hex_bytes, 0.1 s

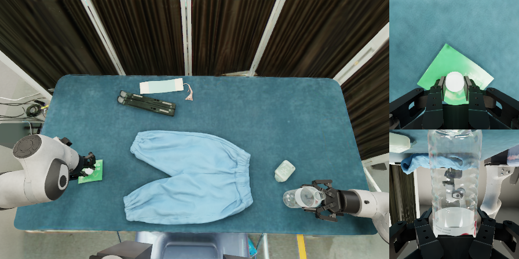R 381 753 44, -100 -1 10, -10 0 -100, 59. L -427 839 154, 0 100 -1, 70 1 71, 27. Camera 868, 0 93 37, 100 0 0

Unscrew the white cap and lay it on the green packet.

80080080080181E8190168008008008008008004A4
